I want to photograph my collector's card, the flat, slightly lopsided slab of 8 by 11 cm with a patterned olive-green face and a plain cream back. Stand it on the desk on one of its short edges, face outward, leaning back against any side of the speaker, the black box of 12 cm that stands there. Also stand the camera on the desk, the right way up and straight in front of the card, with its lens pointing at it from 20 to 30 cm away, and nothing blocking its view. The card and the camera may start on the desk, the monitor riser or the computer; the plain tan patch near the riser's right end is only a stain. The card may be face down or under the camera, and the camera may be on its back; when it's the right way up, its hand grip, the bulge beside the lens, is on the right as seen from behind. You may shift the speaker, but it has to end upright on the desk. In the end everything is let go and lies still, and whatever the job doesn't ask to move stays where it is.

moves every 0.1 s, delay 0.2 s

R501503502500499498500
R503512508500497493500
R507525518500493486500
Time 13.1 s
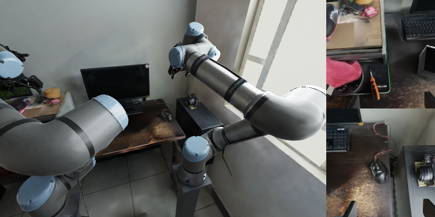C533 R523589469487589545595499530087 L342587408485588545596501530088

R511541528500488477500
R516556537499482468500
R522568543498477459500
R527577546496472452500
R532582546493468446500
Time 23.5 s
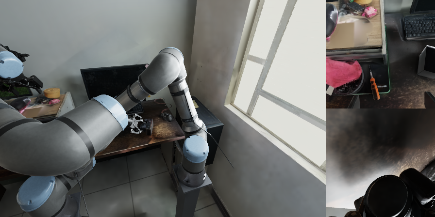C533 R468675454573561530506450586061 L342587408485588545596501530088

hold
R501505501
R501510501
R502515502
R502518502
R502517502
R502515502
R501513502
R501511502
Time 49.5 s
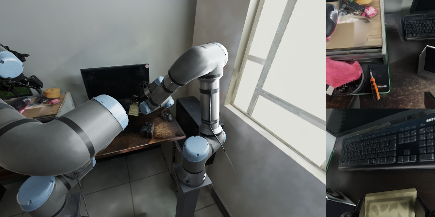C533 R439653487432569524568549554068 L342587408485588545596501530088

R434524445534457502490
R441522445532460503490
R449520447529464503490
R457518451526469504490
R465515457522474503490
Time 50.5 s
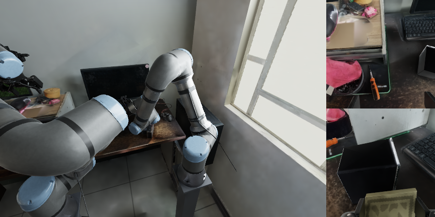C533 R410663461418557506512506599068 L342587408485588545596501530088

R499501497
hold
hold
hold
hold
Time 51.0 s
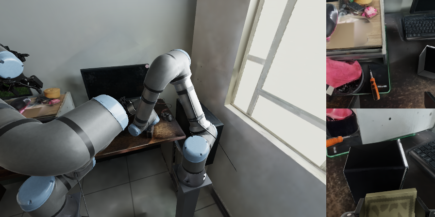C533 R409664459417556505508503600068 L342587408485588545596501530088

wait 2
R495502501
R490504501
R486506501
R482507501
R481508501
R480508501
R479508500
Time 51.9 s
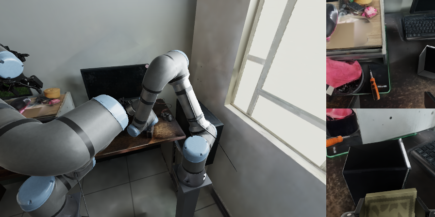C533 R405666459417556505508503600068 L342587408485588545596501530088

R479508500
R480508500
R480509501
R484509501
R487509501
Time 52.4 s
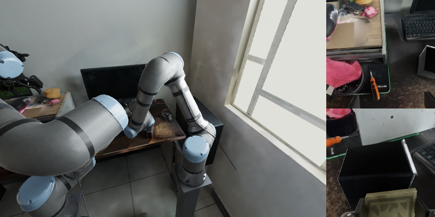C533 R400668458417556505508503600068 L342587408485588545596501530088

R490509501
R493509501
R495507501
R497504501
R498502501501500500520
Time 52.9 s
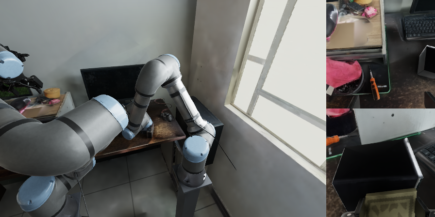C533 R397671458417556505508503600068 L342587408485588545596501530088

R499502501501500499520
R499501501500500499520
R499501500500500499520
R499501500500500499518
hold
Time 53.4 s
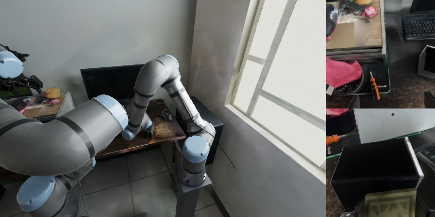C533 R396672459417556505508503600077 L342587408485588545596501530088

R503496500
R508493500
R512489499
R515487499
R515486499
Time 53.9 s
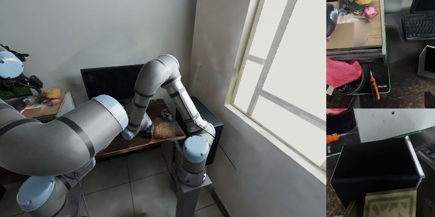C533 R396672459418557505508503600087 L342587408485588545596501530088

R515484499
R514484499
R514483499
R514483499
R513483499
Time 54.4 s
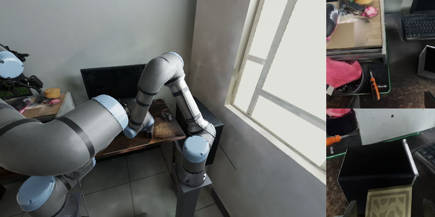C533 R401667458418557505508503600087 L342587408485588545596501530088

R510487499
R507491499
R505494500
R503497500
R502498500
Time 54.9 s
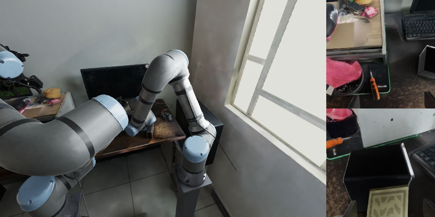C533 R403664458418557505508503600087 L342587408485588545596501530088

hold
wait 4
R498501501502499499500
R496502503505498496500
R494502504508496493500
R492502505511493490500
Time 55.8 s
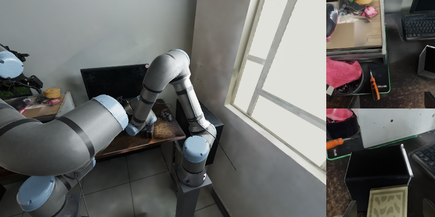C533 R404663458418557505508502600087 L342587408485588545596501530088

R492500506514491487500
R492499506516488485500
R493498506519486482500
R495496505520483479500
R498493504522480477500
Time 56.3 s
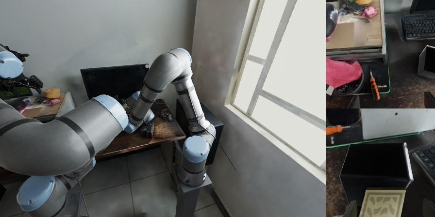C533 R402664460424565506500490599087 L342587408485588545596501530088

R502490502523477475500
R507487500523474473500
R512483498524471472500
R518479497523469470500
R524474495522467470500
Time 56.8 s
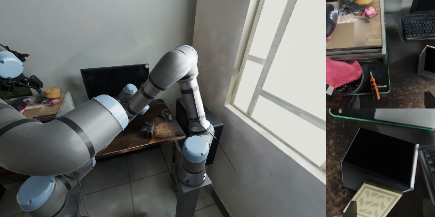C533 R402662461440579509474471592087 L342587408485588545596501530088

R529470493521465469500
R534466492519464469500
R539463491518463469500
R542460491516463470500
R545458490514463471500
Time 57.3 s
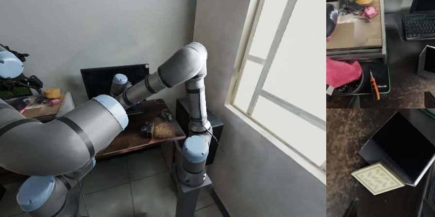C533 R409655460464592512436466569087 L342587408485588545596501530088

R546458491512465472500
R546458491509467474500
R544460492508470476500
R540463493506473479500
R535467494505477482500
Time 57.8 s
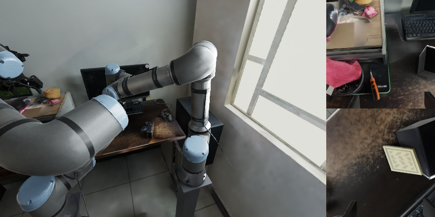C533 R423642457489598517407484532087 L342587408485588545596501530088

R529473495503481486500
R522480496502486490500
R514487497501491493500
R508492498501495496500
R504495499501498498500
